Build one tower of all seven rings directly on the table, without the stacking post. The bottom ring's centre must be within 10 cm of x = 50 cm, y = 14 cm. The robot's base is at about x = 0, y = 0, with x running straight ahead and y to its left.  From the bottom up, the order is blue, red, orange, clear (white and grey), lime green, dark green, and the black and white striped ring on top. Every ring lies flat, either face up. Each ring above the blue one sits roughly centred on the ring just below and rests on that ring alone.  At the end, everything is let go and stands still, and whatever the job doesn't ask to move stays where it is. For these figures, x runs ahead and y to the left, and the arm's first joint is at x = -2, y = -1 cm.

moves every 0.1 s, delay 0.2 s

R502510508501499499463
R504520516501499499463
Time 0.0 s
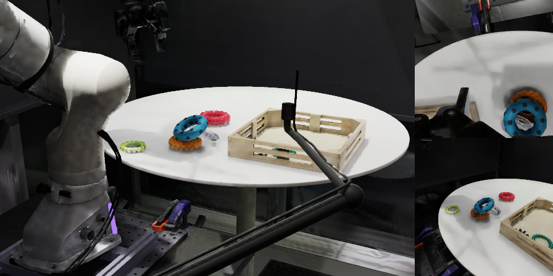C519 R470560564516598487423521561088e409498464

R508539533505496496466
R511554547508494493476
R512566556511491490485
R512572559513489488494
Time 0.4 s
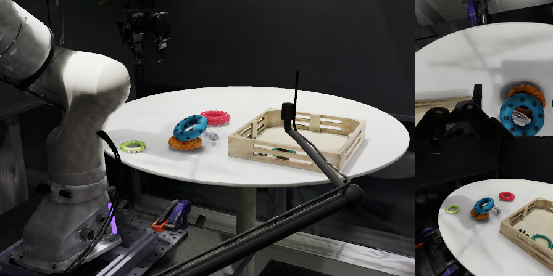C519 R473567572519598492422520559057e411495468

R513574559514488487500
R514574559515488487500
R514570553513489489500
R515566548511491491500
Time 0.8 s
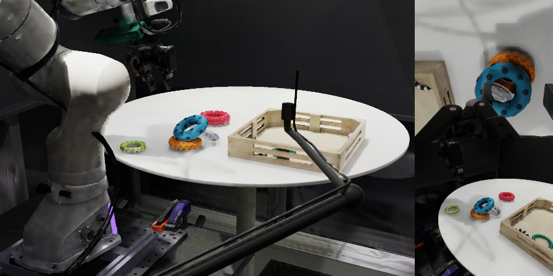C519 R477588590532594510418522552051e414488480

R514554536507494495500
R511544527504497499500
R506527519503499501500
R503512515
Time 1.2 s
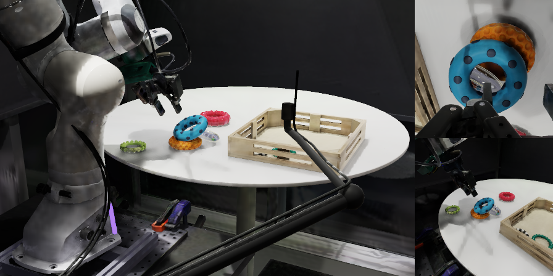C519 R482606599539590521416526547051e418481500

R501502512
R501497510
R501496508
R502496506
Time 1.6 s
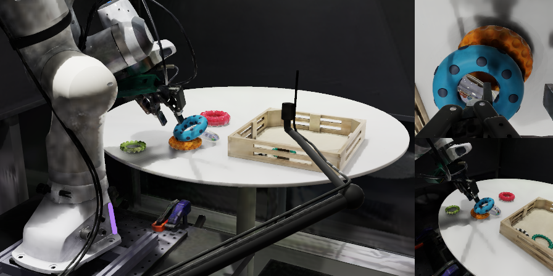C519 R482610602537590521415524547051e421479509

R502497504
R502498502
hold
hold
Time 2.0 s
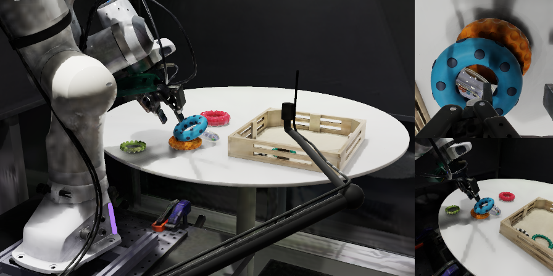C519 R482609603538590523415524547051e421479509

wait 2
R505510503
R511520507499500499500
R512524508
R510524508
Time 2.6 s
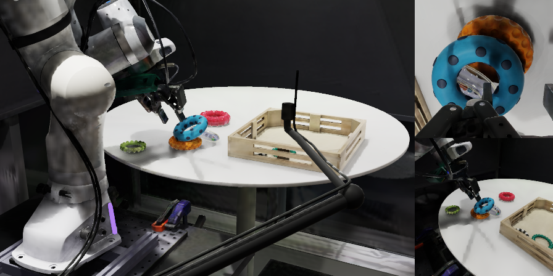C519 R484610604540589523416526547051e421479513

R506516508
R503508507
R500502505
R499500503
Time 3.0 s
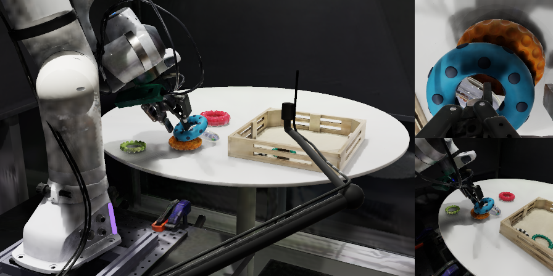C519 R486617605539589522416526547051e424480522

R499499502
hold
hold
R502499499
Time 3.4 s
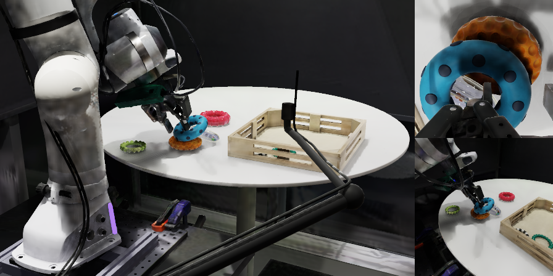C519 R486617606539589522415525547051e425479523

R502499499
R502500499
R502500499
hold
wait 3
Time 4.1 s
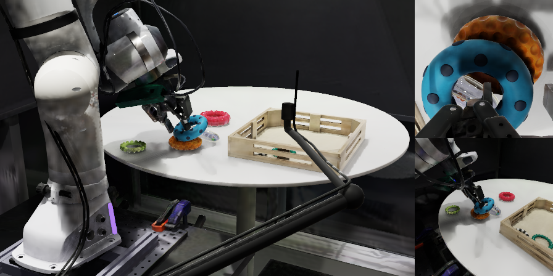C519 R486617606539589522416525547051e425479523

R500500500500500499460
R500500500500500499460
R500500500500500499460
R501498500500500499462
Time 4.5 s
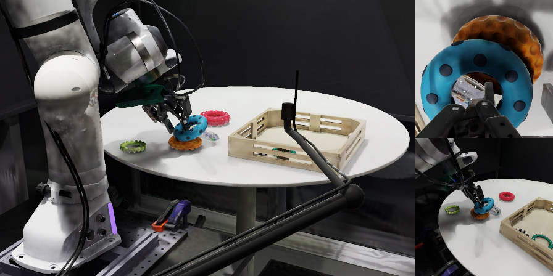C519 R486617606539589522416525547038e425480523

R500498500500500500471
R500497500500500500471
R497491498500500500471
R494485496
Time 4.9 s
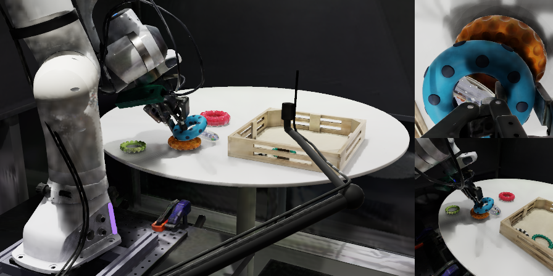C519 R486617606539589522416526547029e425479522

R491475497
R489467496497499501490
R478468514494499505490e507497462
R467473530491499510490
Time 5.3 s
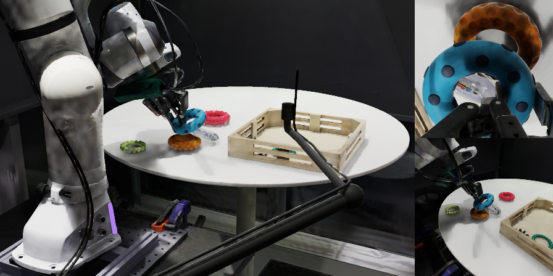C519 R485610608539589524416524549029e425479516

R455485550488498516490
R449497564485498522490
R445512572482497527490
R445523577481497530490
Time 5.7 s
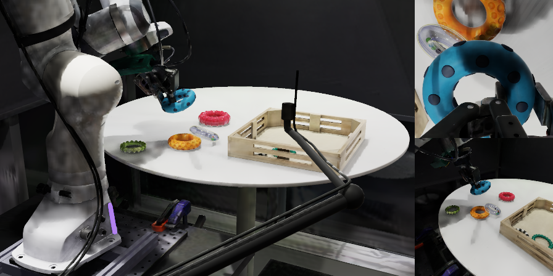C519 R475599620532592520415519549029e429478513

R451541570482497528490
R457554562483497525490
R469560540486498519490
R478558523489498514490
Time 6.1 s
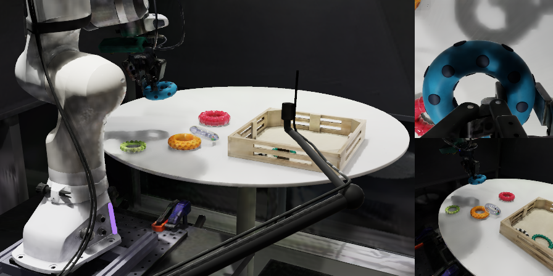C519 R461601641512599509411506546029e442480529

R486543508491499509490
R492527500493498505490
R495515497495498502490
R497510495495498501490
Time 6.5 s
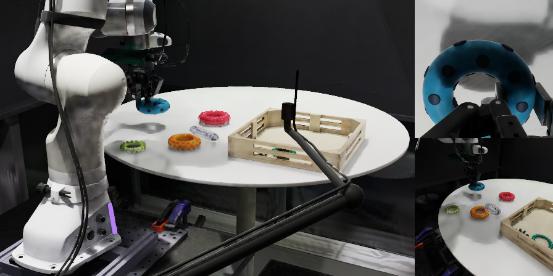C519 R457613648500600504411499546029e453485542

R497510494495498501490
R497510492495498501490
R498510493496499501490
R499508496497499501490
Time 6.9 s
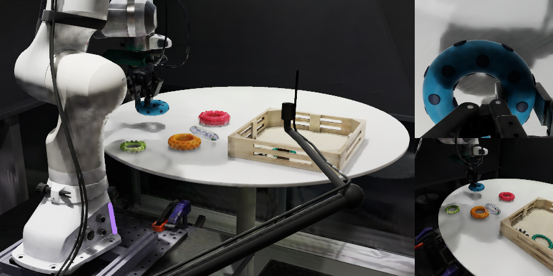C519 R456614647500600502411499545029e454486544

R499505498
hold
hold
hold
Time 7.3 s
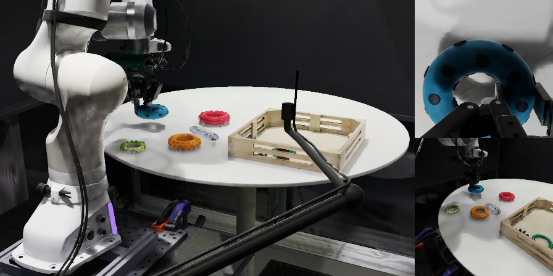C519 R456616646500600500411500545029e454487545

hold
R500509499
R500520499
R500524499
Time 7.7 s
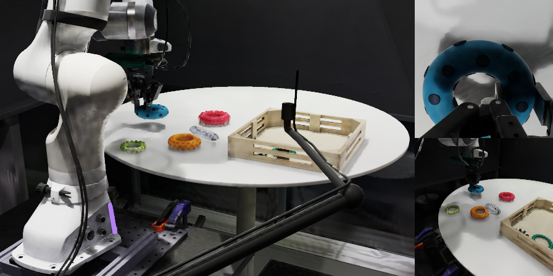C519 R456616646500600499410500544029e454487546

R500524501
R500517503
R499510505503501499490
R499504505503501499490
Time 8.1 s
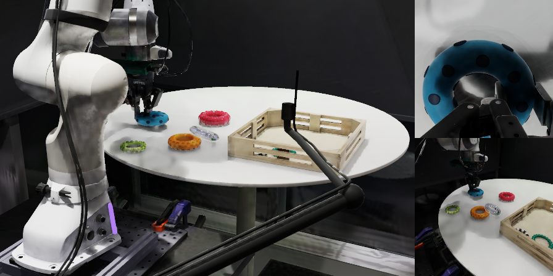C519 R456622645499600497410500543029e456489548

R499501506504502499490
R500501506504502499490
R500501505504502499490
R500501503502502499490
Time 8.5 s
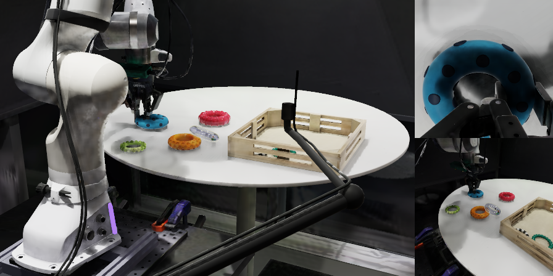C519 R456623646499600497410500543029e456489549

R499502500
R499502499
R499502498
R500501498
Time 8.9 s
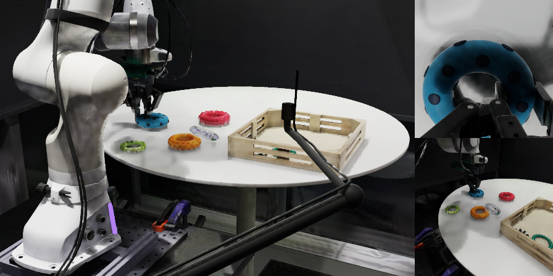C519 R456623647500600499410500544029e456490549

hold
hold
hold
R501499499500500500514
R501498499500500500513
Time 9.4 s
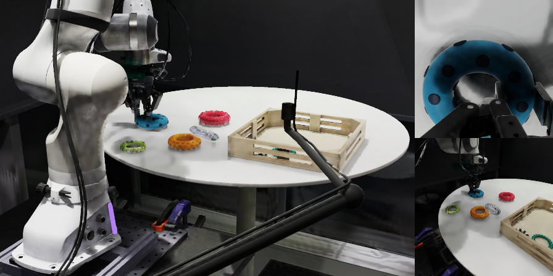C519 R456623646500600499411500545029e456490549

R501498499500500500513
R500497499500500500507
R500485499
R500473499
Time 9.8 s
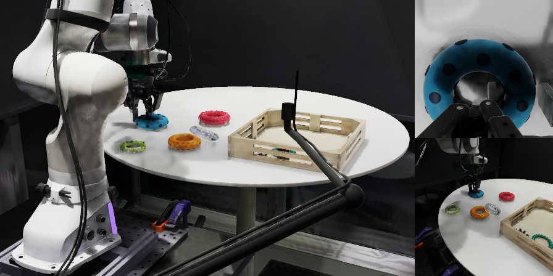C519 R456623646500600499411500545042e456489549

R506461500
R510453499
R535460503
R558469507498498502500
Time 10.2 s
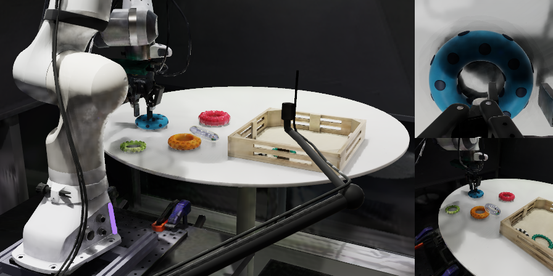C519 R458617648501600502411500546042e455488546

R579483513498498503500
R591494517497498504500
R589505520497498505500
R583513523497497505500
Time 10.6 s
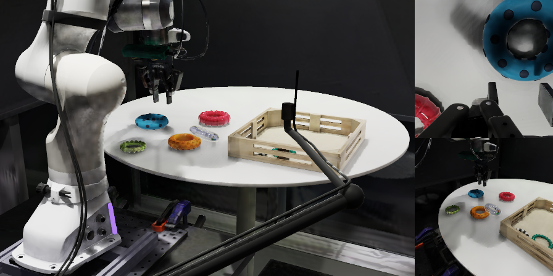C519 R479608650504600502412502547042e458488544

R559522520497497504500
R538528517497496504500
R517522512497496503500
R506513509497496503500
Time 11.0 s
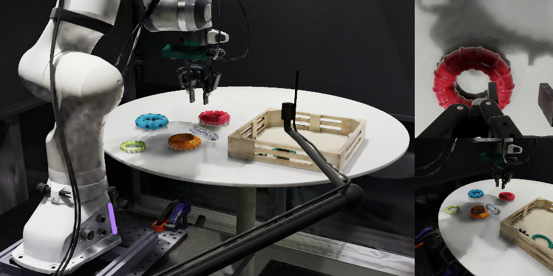C519 R501613654502600502412501547042e467493549

R502504507498497502500
R502498505498497501500
R501497504498497501500
R500498503498497501500
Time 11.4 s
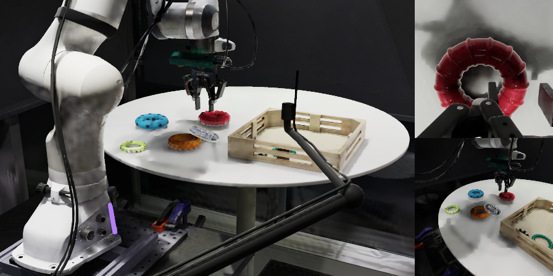C519 R502616655501600501412500547042e471496552

R499499502498497502500
R499501502
R499502502
R499502501
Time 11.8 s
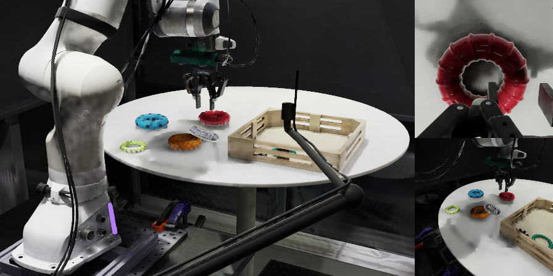C519 R502616656500600500410501544042e471497552

hold
hold
R499498499
R500498499
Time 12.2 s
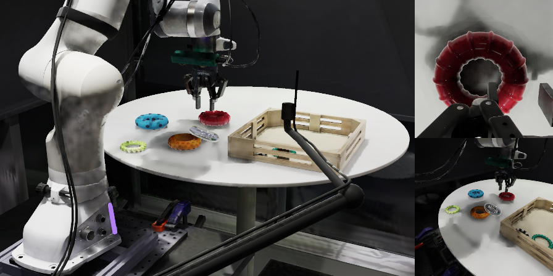C519 R502616656500600499410500544042e472498553

R500498498
R500499498
R499499498
R498509497500501500509
R498520497500501500509
R498525497500501500506
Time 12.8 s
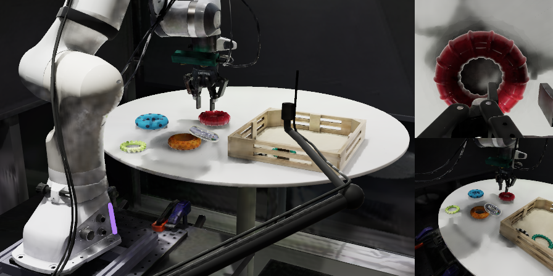C519 R503616656499600499410500544045e472498553

R499527498
R501521501
R503514502503501498500
R504508502503501497500
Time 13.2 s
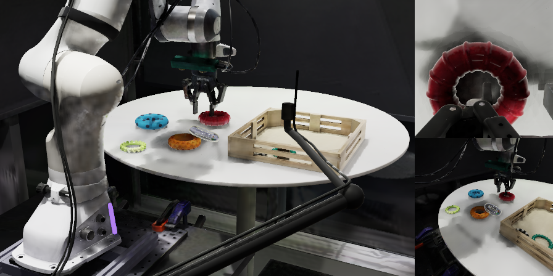C519 R501622655497600497410498544051e473500554

R505505502503501497500
R505504501502501497500
R505504501502501497500
R504504500502500497500
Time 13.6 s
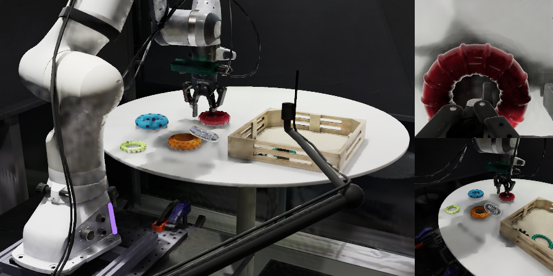C519 R501623655497600498410498544051e474500555

R502503500
hold
hold
R499498500
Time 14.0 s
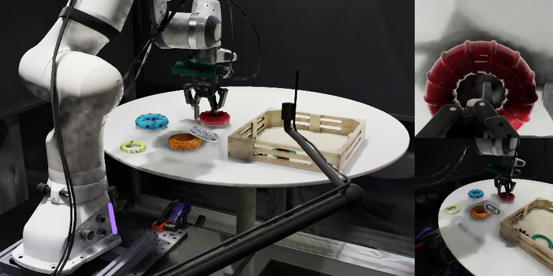C519 R502624655499600500410499544051e474500555

R499497500
R500497500
R500497499
R501498499
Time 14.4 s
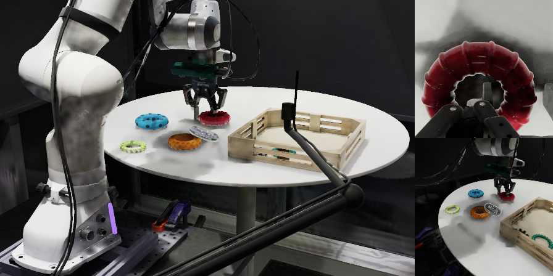C519 R502624656499600500410499544051e473500555

hold
hold
hold
R499501499499500500460
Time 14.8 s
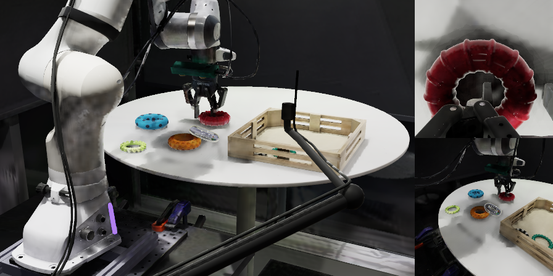C519 R502624656500600500410500544051e473500555

R499501499499500500460
R499500499499500500460
R500500499499500500462
R500499499499500500471
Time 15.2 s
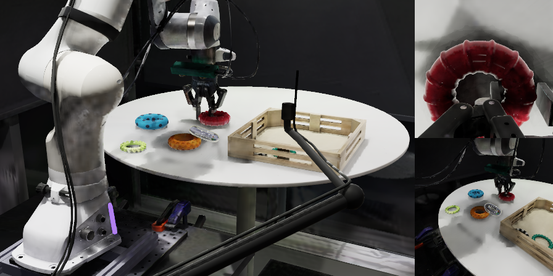C519 R502624656500600500410500544029e473500555

R500498499499500500472
R500491499499500500472
R500484499
R494470498
R488459497
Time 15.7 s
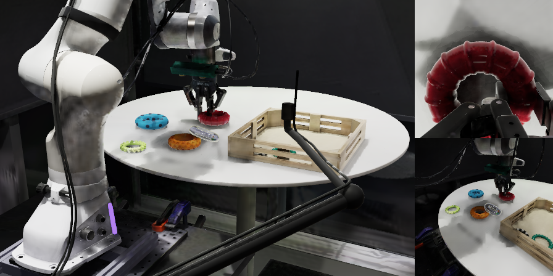C519 R502623655500600500410500544028e472499554

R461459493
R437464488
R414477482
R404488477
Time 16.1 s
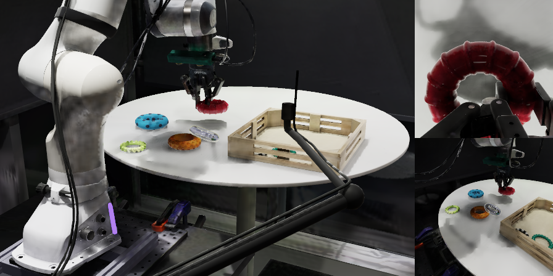C519 R496613655502600500410502544028e467494551

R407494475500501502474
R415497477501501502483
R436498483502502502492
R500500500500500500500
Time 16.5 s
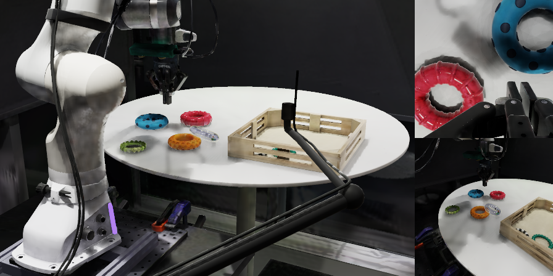C519 R468610649501600497410502543002e458488546

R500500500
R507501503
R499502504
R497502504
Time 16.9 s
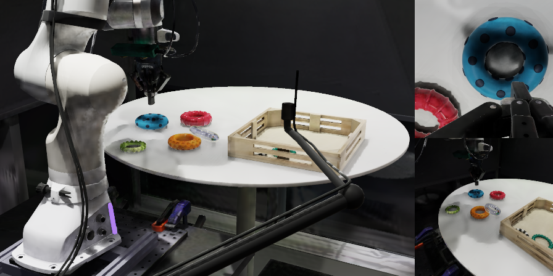C519 R464609647503600497410504544000e454486544

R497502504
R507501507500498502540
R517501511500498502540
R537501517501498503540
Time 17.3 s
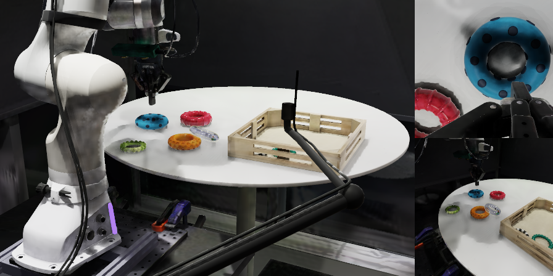C519 R464610647503600497410504544003e454486544

R555502524502498504539
R562508526502498504530
R561515527502498505521
R542522523501497504512
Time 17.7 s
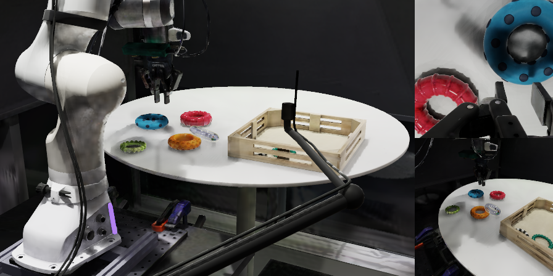C519 R476609650502600499411502545038e458488545

R525525520501497504500
R511520516500497503500
R504512515501497502500
R503505513502497502500
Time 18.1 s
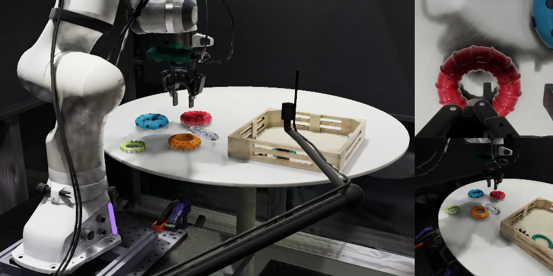C519 R486615652500600498411501546051e464492549

R503501512502497501500
R503501511502497501500
R502501511502497501500
R501502509502498501500
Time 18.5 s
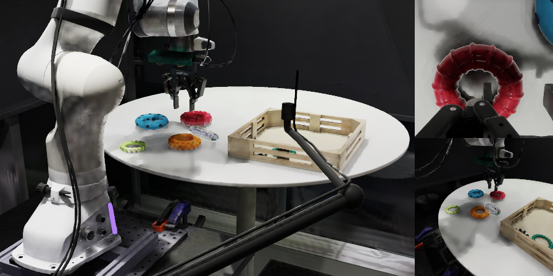C519 R487615653500600498411500545051e466493550

R501503507
R500502505
R500501502
hold
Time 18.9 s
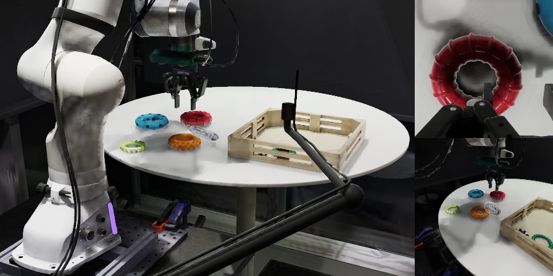C519 R487616655499600500410499543051e466494551

hold
hold
hold
hold
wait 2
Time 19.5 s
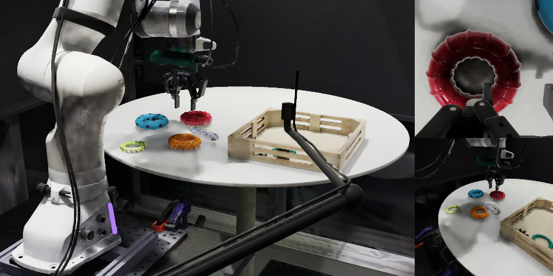C519 R487616656499600500410499543051e467495551

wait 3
R501509495
R502519492499501499500
R502524493
R502526495
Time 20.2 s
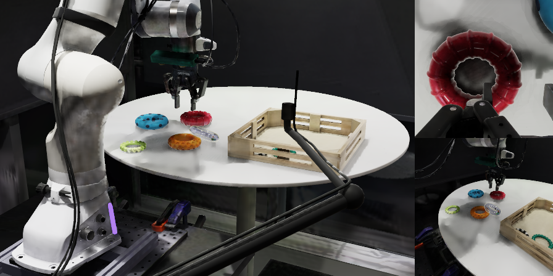C519 R487617655498600500410499543051e467495552

R502520498
R502513499
R503507500
R503504500
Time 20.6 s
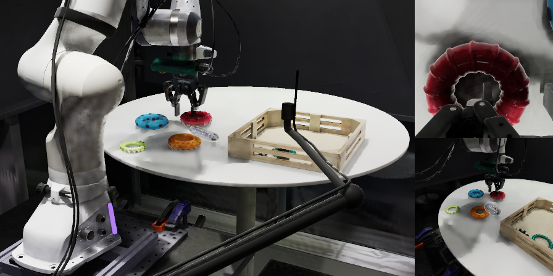C519 R487622654498600500409498542051e468496552

R503504500500503498500
R503504500500503498500
R502504500
R500503500
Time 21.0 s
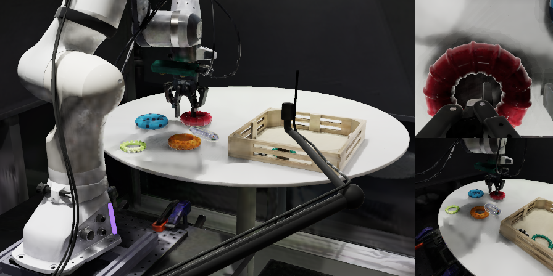C519 R488623654499600500410499543051e469496553

R498502501
hold
hold
hold
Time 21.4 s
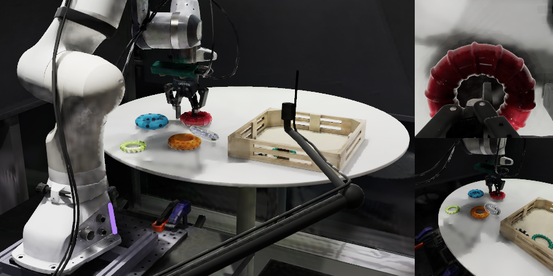C519 R488624654500600500411500545051e468496553

hold
hold
R501500500500499500460
R501500500500499500460
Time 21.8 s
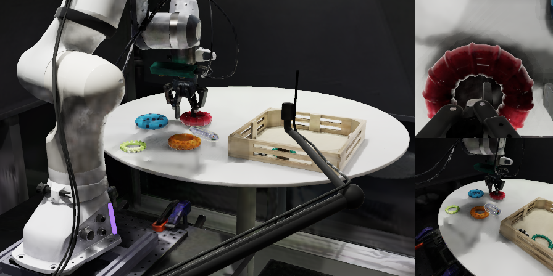C519 R488624654500600500411500545051e468497553

R500500500500499501460
R500499500500499501462
R500499500500499501471
R500498500500500501471
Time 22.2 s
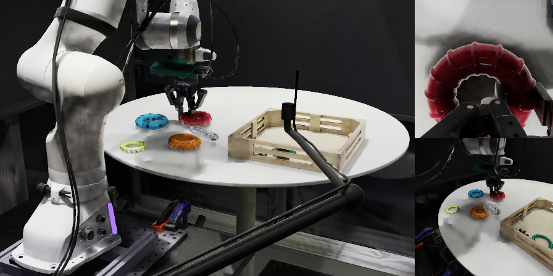C519 R488624654500600500410500545029e468496553

R500491500500499501471
R500483500
R494469498
R487456496
R461455487
